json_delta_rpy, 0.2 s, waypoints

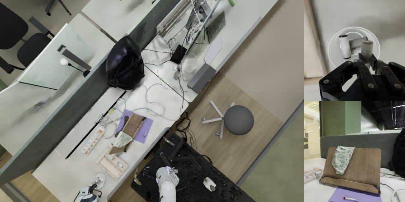R 444 484 88, 3 4 -100, 10 99 5, 22. Camera 484 -412 1295, 4 -5 -100, -77 -64 0

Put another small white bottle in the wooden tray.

{"arm": {"position": {"x": 2.5, "y": -46.6, "z": 24.9}, "rotation": {"roll": -1.1, "pitch": 1.4, "yaw": 2.5}, "grip": 0.00}}
